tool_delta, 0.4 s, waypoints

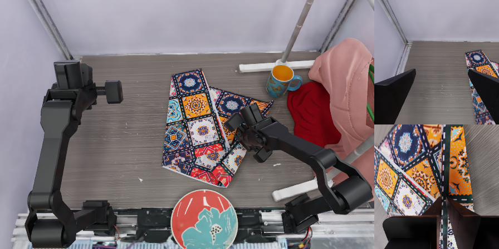R 170 921 449, -20 90 40, 67 42 -61, 5. L -291 675 507, -1 63 77, 100 -1 2, 86. Camera 977, -2 87 49, 100 3 0

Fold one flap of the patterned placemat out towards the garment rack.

R508521483496501490537 L513565554493485489483
